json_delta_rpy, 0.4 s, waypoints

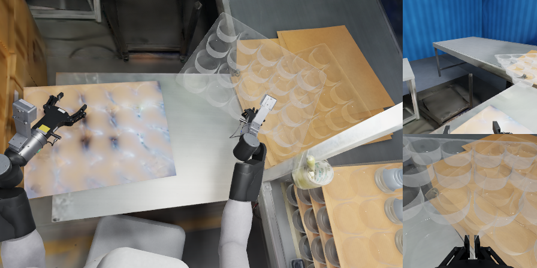R 673 -293 179, 82 -24 -52, -28 -96 0, 6. L 467 324 287, 93 -26 -25, -27 -96 -1, 70. Camera 148 48 1087, 37 -15 -92, 18 -96 23

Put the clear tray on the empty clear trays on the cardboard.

{"right": {"position": {"x": 18.9, "y": -52.1, "z": 0.6}, "rotation": {"roll": -0.2, "pitch": 0.0, "yaw": -8.5}, "grip": 0.00}}
